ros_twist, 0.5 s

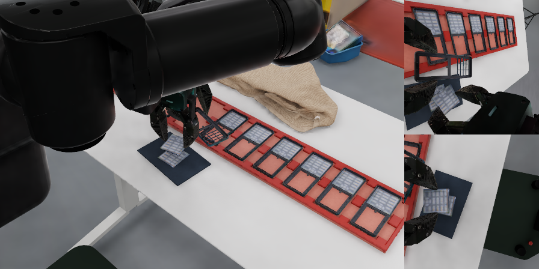R 349 -6 54, -1 -1 -100, -24 97 0, 47. L 433 10 63, -18 -68 -71, -97 26 0, 54. Camera -182 -559 763, 55 49 -67, 67 -75 0

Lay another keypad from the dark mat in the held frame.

right_twist: {linear: {x: 0.042, y: -0.033, z: 0.055}, angular: {x: 0.00, y: -0.01, z: 0.70}}
right_gripper: {position: 0.042}
left_twist: {linear: {x: 0.000, y: 0.000, z: 0.000}, angular: {x: 0.00, y: 0.00, z: 0.00}}
left_gripper: {position: 0.040}
